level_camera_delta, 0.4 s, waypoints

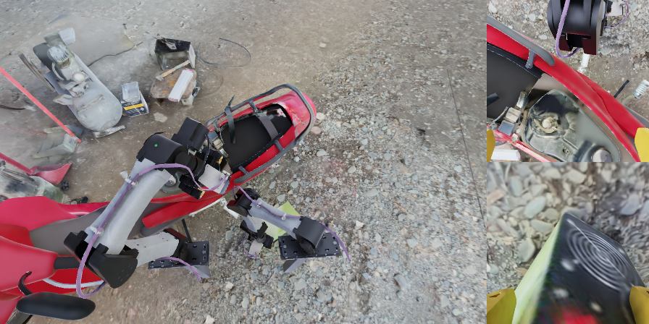R 62 1325 302, 9 100 4, -92 7 38, 76. L -121 634 340, 27 93 23, -47 34 -81, 93. Camera 1467, -2 85 52, 100 3 0

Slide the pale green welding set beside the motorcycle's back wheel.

R521494521505506492499 L500500500500500500500
